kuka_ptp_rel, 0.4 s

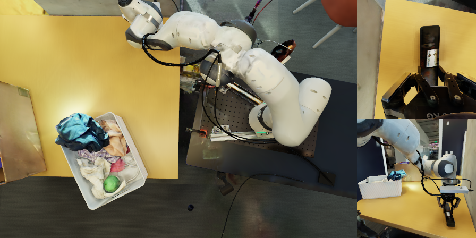R joints -19 65 -6 -63 -2 121 -44, 665 -306 33, -15 -7 -99, -40 92 0, 45. Camera 392 170 1122, 2 -7 -100, -97 -23 0

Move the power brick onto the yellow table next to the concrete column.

PTP_REL {A1 -0.11, A2 1.53, A3 0.05, A4 1.10, A5 0.03, A6 0.42, A7 0.06}
GRIP(4.6)
